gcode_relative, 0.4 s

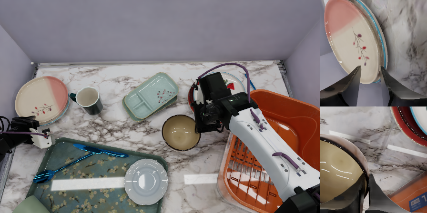R 414 -135 102, 29 21 -93, 20 -97 -16, 6. L 465 462 52, 69 -30 -65, -69 0 -73, 32. Camera 159 -2 772, 45 -1 -89, -1 -100 0

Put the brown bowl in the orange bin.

T1 G91 G1 X0.9 Y-0.2 Z0.3 A0.0 B0.0 C0.0 S0.0
T2 G91 G1 X0.0 Y0.0 Z0.0 A0.0 B0.0 C0.0 S31.1
